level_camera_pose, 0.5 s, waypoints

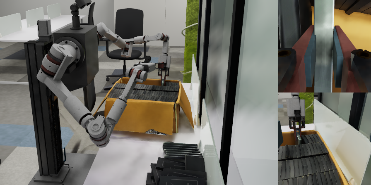R 93 458 1715, 44 10 89, 90 -7 -43, 76. L 166 716 2156, -7 95 -31, -100 -6 6, 13. Camera 919, 0 34 94, 100 0 0
R523614679544510589590493457076 L541679789493595469400494506013

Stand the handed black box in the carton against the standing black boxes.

R524614678544510589590493456078 L542680789493595469400494506006
